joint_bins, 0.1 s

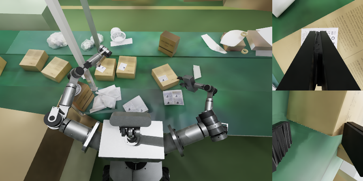R joints 107 -75 -58 -80 56 71 -145, 543 -393 74, 62 44 -65, 45 48 75, 61. L joints -6 74 31 -28 -111 74 -92, 657 361 140, 19 33 -93, 87 -49 1, 0. Camera -190 -36 1198, 48 3 -87, 4 -100 -2

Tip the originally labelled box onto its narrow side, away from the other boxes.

127 127 128 128 129 127 127 216 128 128 128 128 128 128 128 0
